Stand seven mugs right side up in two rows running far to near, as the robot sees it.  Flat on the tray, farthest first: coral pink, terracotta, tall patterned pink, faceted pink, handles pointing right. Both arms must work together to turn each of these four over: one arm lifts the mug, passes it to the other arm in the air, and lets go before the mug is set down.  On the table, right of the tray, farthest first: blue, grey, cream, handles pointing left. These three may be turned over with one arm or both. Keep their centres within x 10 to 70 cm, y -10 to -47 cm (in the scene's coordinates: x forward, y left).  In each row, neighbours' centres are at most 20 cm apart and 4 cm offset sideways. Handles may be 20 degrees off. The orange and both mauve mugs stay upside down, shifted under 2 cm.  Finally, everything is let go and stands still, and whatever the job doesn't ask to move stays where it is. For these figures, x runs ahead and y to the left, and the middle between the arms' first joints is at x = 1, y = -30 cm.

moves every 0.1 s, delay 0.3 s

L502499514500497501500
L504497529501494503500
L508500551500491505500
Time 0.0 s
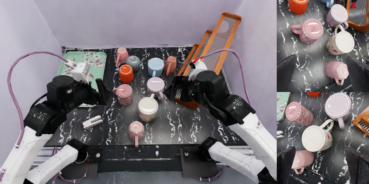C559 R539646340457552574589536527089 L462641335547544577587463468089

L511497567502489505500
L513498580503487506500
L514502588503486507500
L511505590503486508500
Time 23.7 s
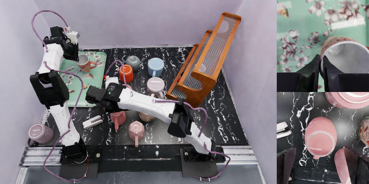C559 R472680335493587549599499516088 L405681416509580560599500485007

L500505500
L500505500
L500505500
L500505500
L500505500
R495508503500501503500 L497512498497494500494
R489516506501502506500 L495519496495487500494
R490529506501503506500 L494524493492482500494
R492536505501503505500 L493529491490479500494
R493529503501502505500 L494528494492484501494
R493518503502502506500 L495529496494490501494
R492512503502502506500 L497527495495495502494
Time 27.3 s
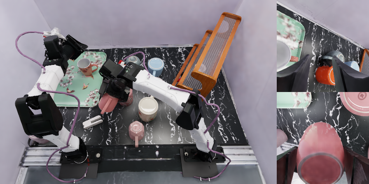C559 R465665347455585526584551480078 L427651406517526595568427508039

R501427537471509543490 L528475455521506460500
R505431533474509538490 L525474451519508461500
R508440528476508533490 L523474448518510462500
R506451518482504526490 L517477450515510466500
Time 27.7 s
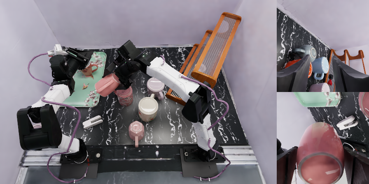C559 R467658360434573515561564453078 L436651396524506597541409495039

R505457512488502521490 L513481453512509471500
R500465504496499514490 L509487462508507478500
R497473500503497510490 L506493470505505484500
R494476496505495508490 L502502483501501493500
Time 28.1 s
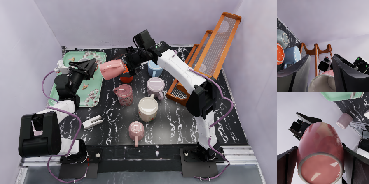C559 R473649374421560512535560428078 L444650380531484594502402483039

R493476495505494508490 L500511493497499499500
R493476495505494508490 L499511498497498501500
R493475495505494508490 L498510499497498501500
R493474494505494508490 L498510499497498501500
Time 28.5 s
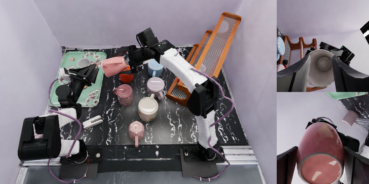C559 R474648375421560513532559426078 L446649374533478592491402480039

R493472494506495509490 L498511499497498501500
R494472494506495509490 L498510499497497501500
R494475495505495508490 L498511499497497501500
R496478496505496506490 L498509500498498501500
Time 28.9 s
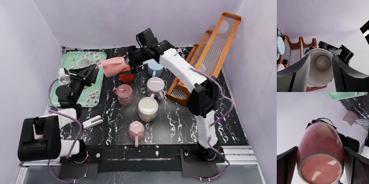C559 R473649375420559512533558426078 L447649374533478592491402480039

R497482496504498504490 L498505501
R499490498503499502490 L498503502
R500497498 L498502502
R501499499 L498502502
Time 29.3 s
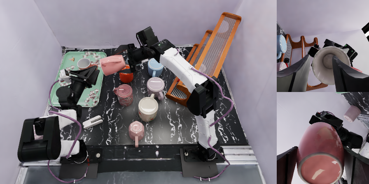C559 R472643374416554510531563429078 L447651373534480592491402482039

R501499498 L498502502
R502499499 L498502501
R502499499 L499502501
R502499499 L499502501
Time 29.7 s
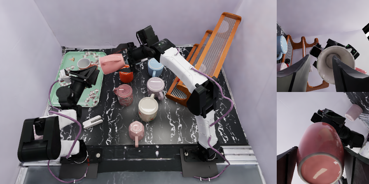C559 R472643374416553511531564430078 L447651373533480592492402481039

R501499499
R502499499
hold
hold
R501503500
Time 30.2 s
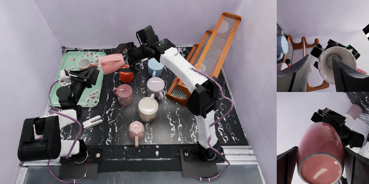C559 R472643374416553511531564430078 L446652373533481593492402482039

R500505501
R500506501
R500506501
R500506501 L508495503501501500500
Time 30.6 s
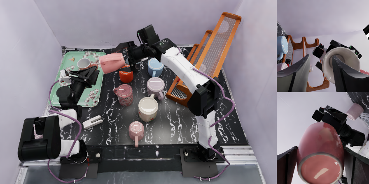C559 R472641374416552511531565430078 L446652373533481593492402482039

R500506501 L516491507502502500500
R500505501 L526489512503502500500
R500504500 L533486516503502500500
R500503500 L529484515504500500500
R500503500 L522484511503498501500
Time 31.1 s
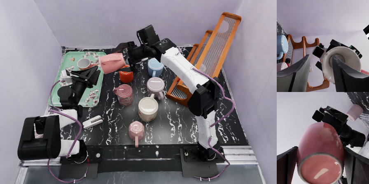C559 R472642374416553512531565430078 L449652374534481592491402483039

R500503500 L514486506503499501500
R500502500 L511487504503501500500
R500502500 L507487503503501500500
L505488503
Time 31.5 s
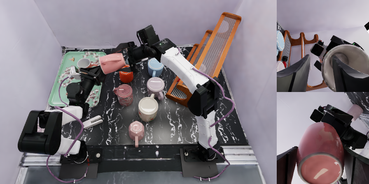C559 R472642374416553512531564430078 L459651376537481591491402483039

L504489503
L504489503
L503489503502501500460
L503489503502501500460
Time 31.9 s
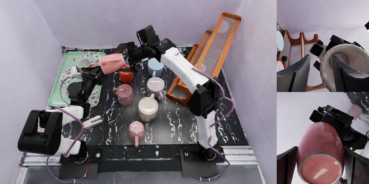C559 R472642374416553511531564430078 L460651376537480591491402482039

L502491502502501500476
L501494501501501500490
R499506499500499499490 L500489500503500499490
R500510500499499498490 L499484499504500498490
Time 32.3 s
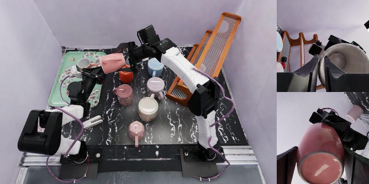C559 R473642375416554512530563429078 L460649377537479591492402481011

R500515500498500496514 L499479498506500497490
R501520500497500495511 L499475497508500497490
R513514495497499494511 L499475497508500497490
R525509490496497493500 L498473497508500496492
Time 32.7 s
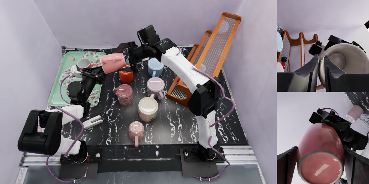C559 R473642375416554512530563429078 L460649377537479591492402481011

R543503485502495490500 L493483512504496502492
R557494480508493488500 L489493528500491508492
R566497476522488482500 L478503548495484517492
R566506471533483475500 L468513562490479523492
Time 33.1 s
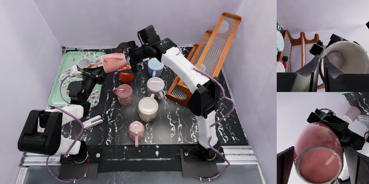C559 R475643374417555512533564431088 L461650377538481590493402482008

R553522474538480471500 L457521568485476530492
R544535481539480469500 L449526570482475535492
R533546489536480468500 L446523564481478537492
R526552494535479468500 L444518558481480538492
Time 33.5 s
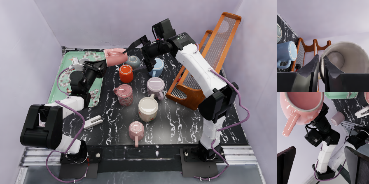C559 R493636368423561520550576458088 L456654393528497596515401492009

R516552495533477469500 L440511549481483538492
R511549498534475470500 L438505544481485539492
R504545502534474472500 L437499538482488539492
R500543504534472474500 L436496535482490538492
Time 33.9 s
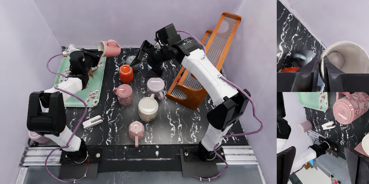C559 R501647363435572527574568496088 L441662413506524597549415518008

R494542505532471475500 L440496530481493537492
R491541506531470475500 L442497527480496536492
R488539506530470476500 L448503522479500535492
R486541506528470476500 L453508518477504534492
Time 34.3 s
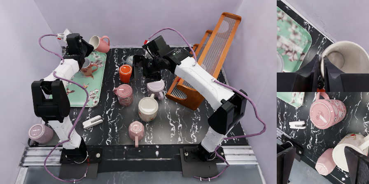C559 R499658360443576530581548532088 L426663425487539591572440536008

R488542505523473477500 L460519511475508531492
R489543505518477479500 L465527507473512529492
R493539504513483482500 L473530505477512524492
R496534503508489485500 L478530506481512519492
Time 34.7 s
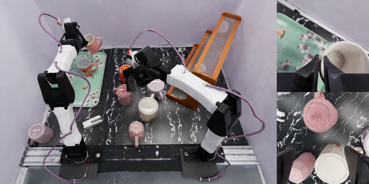C559 R493665358446577533568517571088 L411667436472552581588481543008

R500527502503496490500 L486523508491507511492
R501524501499501493500 L490513511501503505492
R503521503498503495500 L493501508506499500492
R504521503498504495500 L495492506509497497492
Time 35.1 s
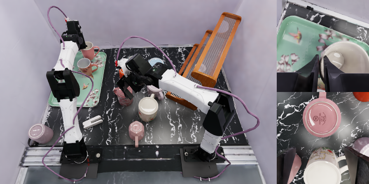C559 R489669356448579533557503582088 L406678439470563572594506534008

R504521503498504495500 L495483506509497497492
R504521503498504495500 L495481505509497497492
R504520503498504495500 L496481502507498498492
R504520503498504495500 L496481502507498498492
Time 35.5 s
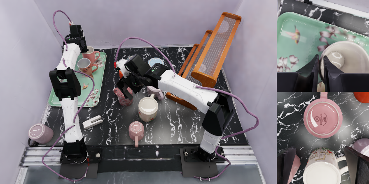C559 R489670356448579533556502583088 L405686440470565570594509532008

R504519503498503495500 L496481502507498498492
R503515502498503496500 L496481501506498498492
R502508501499502498500 L496481500505498498492
R501501500 L497481501505498498492
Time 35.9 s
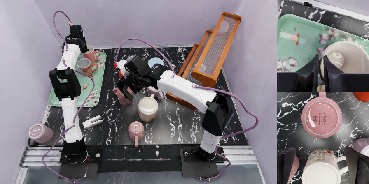C559 R489672357450580533556501583088 L405686440470564571594509532008

R500498499 L497481501505499499492
R499497499 L499482501504500499492
R499497499 L501484502504500500492
R500497499 L501488504503500500492
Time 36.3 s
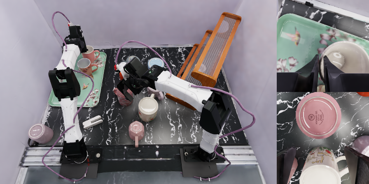C559 R490676357453582533558501581088 L404686440469564571594507534008

R500497500 L502494504
R500497500 L501498503
R500497500 L500498503
R500497500 L499498503
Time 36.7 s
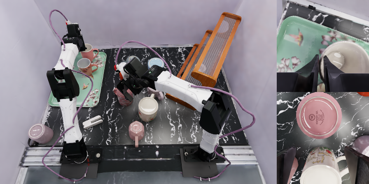C559 R490676357453582533558501581088 L403682439469562572593506535008

R500497500 L499500502
R500497500 L500503501
R500497500 L501509499
R500498500 L500510499
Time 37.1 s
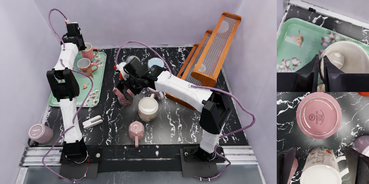C559 R490676357453582533558501581088 L403679441469560574593505535008

R500498500 L500509499
R500498500 L500509499
R491504505501500502500 L500510500500500500492
R482510509502500503500 L500511501502500501492
R473522515502500504500 L500514498
R466536518502500503500 L500512493503500501492
R470542518500500501500 L500502491504500501492
R475539516500500500500 L501495491505501501492
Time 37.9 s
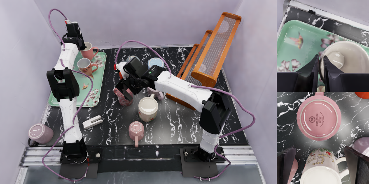C559 R488676358451580534558501581088 L403684440469561573593505535008

R482526514 L501499492503501501492
R485516513501501501500 L501503492
R485511512 L501507491499501500492
R485512512 L501511490497501500492
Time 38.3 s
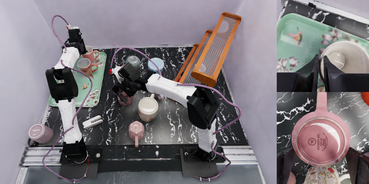C559 R482690361453582532558501582088 L403687438468559574593505536008

R488513510 L501511491496501500492
R491512508500501500500 L502511491496501500492
R493508506 L502511491496501500532
R493505506 L502510491496501500532
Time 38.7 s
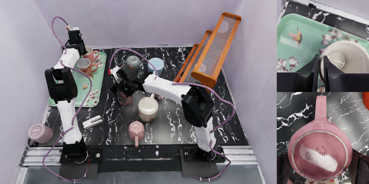C559 R480692363452582532558501582088 L403687438468558575593505536008

R494503505500501500460 L502510491496501500528
R494503505500501500460 L501511490495501500500
R494502505500501500460 L502502485492501500500
R495501504500501500460 L502490483490501500500
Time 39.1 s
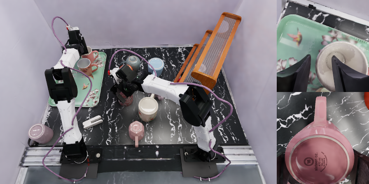C559 R479693363452582532558501582087 L403687438468557576593505536038

R495497504501500501460 L507467484493501495500
R495493504502500502490 L512446489498501491500
R499481501500500501490 L529421491510503478500
R502468498499500499490 L545406489520504467500
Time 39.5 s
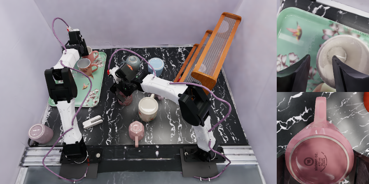C559 R478693364452582532558501582085 L403687435469562572593506535039

R495442499500499506490 L556407481525505457500
R486420502503498515490 L561413476526506452500
R479394503509495535490 L562434472522508451500
R476370500513492553490 L561450472519510451500
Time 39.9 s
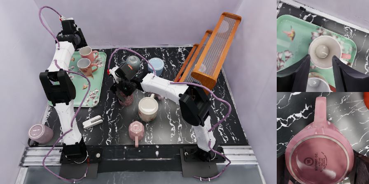C559 R479689363454583531558501582085 L412660433485555582592478532039

R488359498518492561490 L561464468514513452500
R497354501523493564490 L562468464512515454500
R506367499525494560490 L564468458511518455500
R512383494525493555490 L566467453510520457500
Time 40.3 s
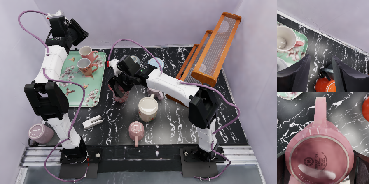C559 R476669361432566531553515583085 L428642421510537592573434518039

R519397486525493549490 L567470446508524459500
R526401481527493547490 L566474441507526461500
R533401473530493545490 L563481435504529464500
R539399467533493544490 L560485431502531467500
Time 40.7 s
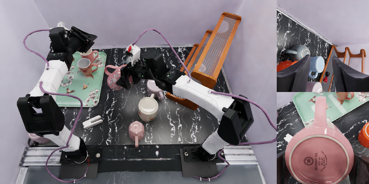C559 R481647361412530538545524586085 L443637408532522592546411506039

R542403458536492541490 L556488426500533471500
R544411451537492538490 L552490422499535474500
R542426448535492531490 L546494419498535478500
R540440448533493526490 L541498418496535482500
